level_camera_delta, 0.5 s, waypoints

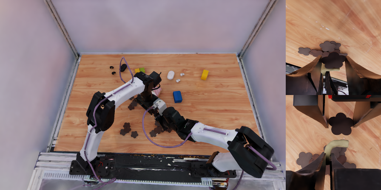R 34 901 379, -54 61 58, 72 -1 69, 9. L 5 898 441, 6 100 -1, 72 -3 69, 40. Camera 973, -5 86 51, 100 5 0

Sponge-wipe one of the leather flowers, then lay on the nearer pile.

R501500501500501500491 L500502500500501501488
